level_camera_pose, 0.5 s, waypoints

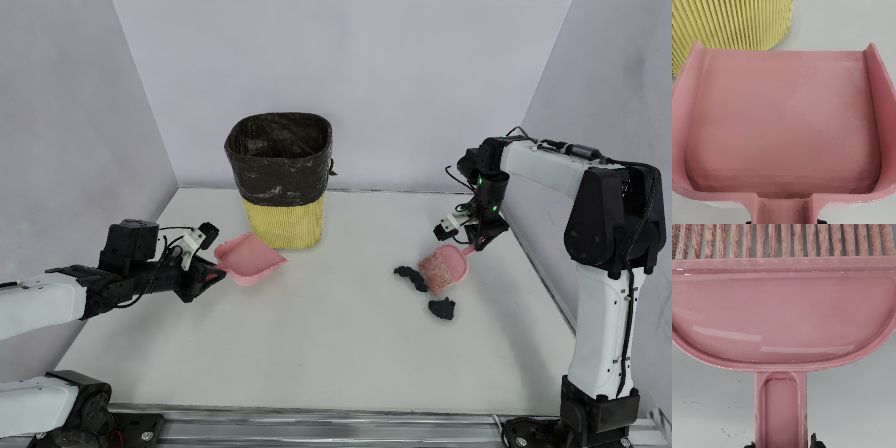R 352 535 558, 11 99 -2, -14 4 99, 21. L -245 530 454, 54 58 61, 75 0 -67, 26. Camera 655, 1 65 76, 100 -2 0
R588634390511599498486504599021 L439633363554558561575500433026

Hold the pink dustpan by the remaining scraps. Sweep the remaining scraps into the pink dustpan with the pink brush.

R589634392512599501483501599000 L461635363572559538547500412000
